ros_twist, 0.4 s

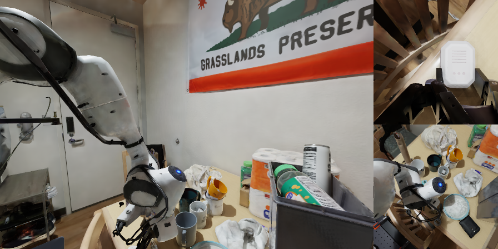R 413 10 19, -27 33 -90, 76 65 0, 45. Camera 248 -463 534, 62 77 -12, 78 -63 0

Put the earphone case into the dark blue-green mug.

twist: {linear: {x: 0.014, y: 0.003, z: 0.098}, angular: {x: -0.02, y: -0.11, z: 0.10}}
gripper: {position: 0.004}
